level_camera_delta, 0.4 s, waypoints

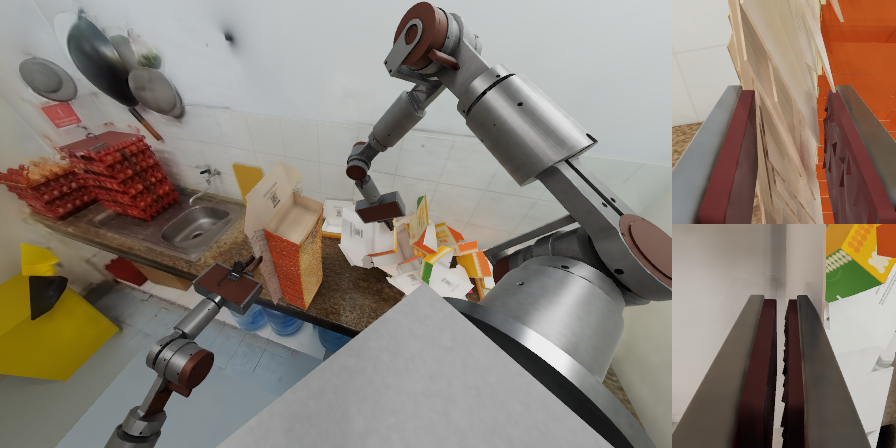R 215 576 599, 51 85 10, 84 -48 -25, 2. L -246 550 421, 34 16 93, 92 15 -36, 16. Base. Head -36 43. Camera 951, 0 68 73, 100 -1 0

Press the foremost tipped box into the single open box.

R468423462504501531499 L500500500499501501499 B500500500 E502500
